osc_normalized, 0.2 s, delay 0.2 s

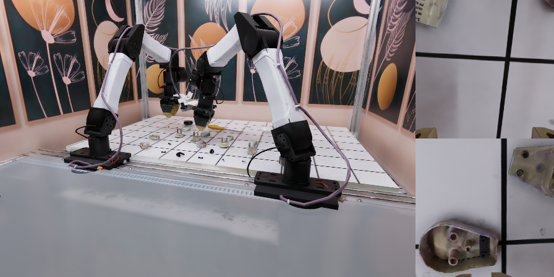R 260 43 70, 5 17 -98, 100 0 5, 8. L 394 247 87, 0 1 -100, -100 -8 0, 41. Camera -599 -283 295, 91 32 -28, 33 -94 0

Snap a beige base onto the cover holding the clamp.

[-0.033, -0.064, 0.038, 0.247, -0.012, 0.034, -0.46, -0.105, -0.139, 0.043, -0.012, -0.063, -0.129, 0.15]
